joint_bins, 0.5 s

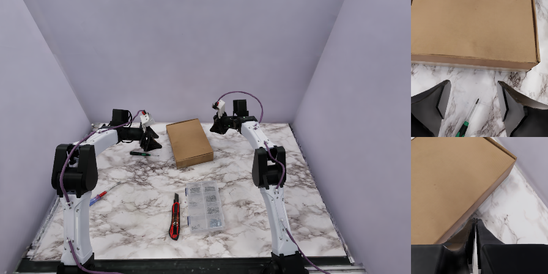R joints 9 151 139 -25 -44 -30, 628 -110 106, 46 77 -44, 86 -50 2, 0. L joints -3 132 104 -16 59 38, 544 152 109, 32 -87 -38, -93 -35 3, 60. Camera -126 -44 816, 70 -3 -71, -2 -100 2

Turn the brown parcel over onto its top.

127 136 141 121 122 124 0 131 136 136 125 135 132 191
